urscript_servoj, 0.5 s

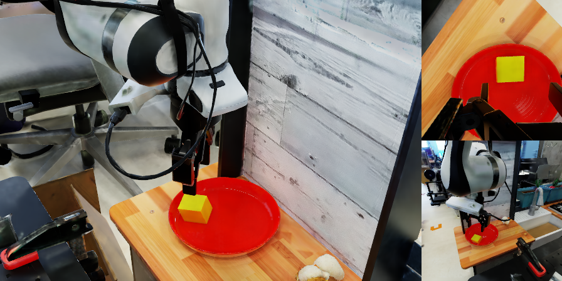R joints 25 50 -3 -108 11 160 60, 564 229 86, 2 4 -100, 72 69 5, 71. Camera 229 -347 619, 44 69 -57, 85 -53 0
servoj([0.4398, 0.8689, -0.0524, -1.8874, 0.1849, 2.7924, 1.0501])
rq_move(48)

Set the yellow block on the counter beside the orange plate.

servoj([0.4586, 0.9869, -0.0631, -1.7896, 0.1815, 2.7881, 1.0678])
